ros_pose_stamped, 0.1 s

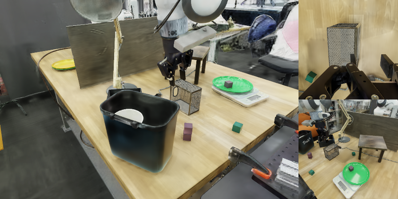R 479 96 142, -1 -18 -98, 2 98 -18, 46. Camera 24 560 428, 70 -52 -50, -60 -80 -2
pose: {position: {x: 0.4791, y: 0.0961, z: 0.1419}, orientation: {x: -0.013, y: -0.996, z: 0.090, w: 0.002}}
gripper: {position: 0.0457}

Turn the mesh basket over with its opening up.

pose: {position: {x: 0.4786, y: 0.0950, z: 0.1429}, orientation: {x: -0.012, y: -0.995, z: 0.096, w: 0.001}}
gripper: {position: 0.0465}
